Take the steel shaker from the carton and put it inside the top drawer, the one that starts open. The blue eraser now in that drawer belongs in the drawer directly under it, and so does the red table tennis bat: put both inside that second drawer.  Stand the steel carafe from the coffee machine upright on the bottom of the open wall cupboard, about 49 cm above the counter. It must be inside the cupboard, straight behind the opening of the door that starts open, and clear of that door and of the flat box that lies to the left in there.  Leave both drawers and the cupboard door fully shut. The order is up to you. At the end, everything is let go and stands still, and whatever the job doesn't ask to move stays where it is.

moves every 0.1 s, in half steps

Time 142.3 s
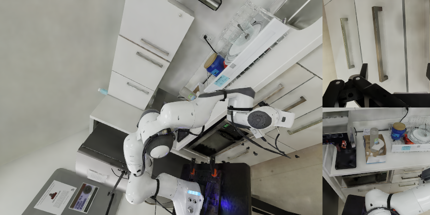C509 R506669414516574565540435564087e434524362

R494500500
hold
R503502503
R503502503
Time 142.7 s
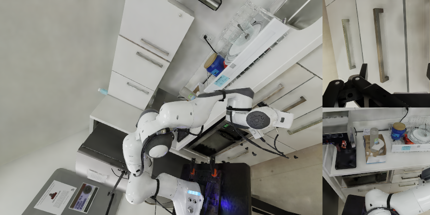C509 R505669414515574565540435565087e434523362

R503504503
R504504502
R504504502
R504502500
R504502500
R504502500
R504502500
R504502500
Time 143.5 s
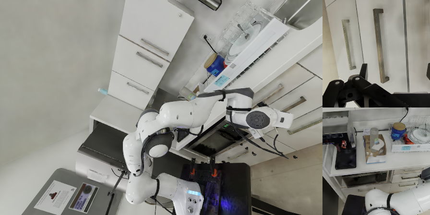C509 R505669414515574565541435565087e434523362

R504502500
R504502502
hold
hold
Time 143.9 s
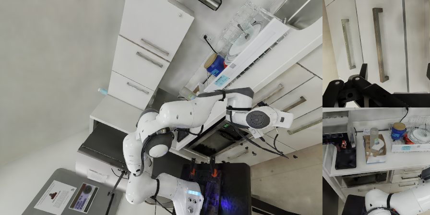C509 R506668414515574565541435564087e434523362

hold
hold
hold
hold
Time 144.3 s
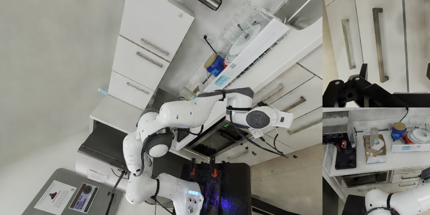C509 R506668414515574565541435565087e434524362

done
